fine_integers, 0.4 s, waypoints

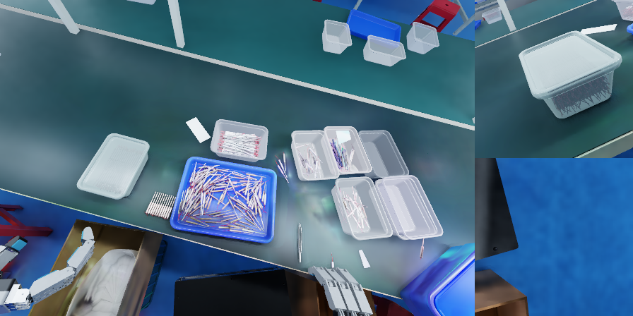R 160 -182 10, 9 10 -99, -68 73 1, 118, tips -101 -41 148, -146 -177 140, -118 -196 137, -96 -223 131. L 391 472 107, 94 -1 -35, -1 -100 1, 107, tips -104 45 145, -136 173 142, -106 187 141, -75 199 139. Camera 348 62 631, 41 -12 -90, -9 -99 10
15970,-18212,1014,-11019,28122,915,11842,-10105,-4145,14756,-14620,-17729,13981,-11848,-19611,13689,-9618,-22313,13077,39113,47246,10652,25715,-77,17788,10672,-10378,4545,14468,-13596,17284,14159,-10578,18717,14089,-7464,19905,13887

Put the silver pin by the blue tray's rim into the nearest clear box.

16828,-19660,3314,-11477,27884,724,10578,-10095,-4351,14691,-14210,-17179,14165,-11351,-18893,13917,-8534,-20640,13678,39106,47231,10630,25712,-76,17786,10881,-10345,4597,14451,-13592,17278,14161,-10560,18687,14095,-7452,19882,13890
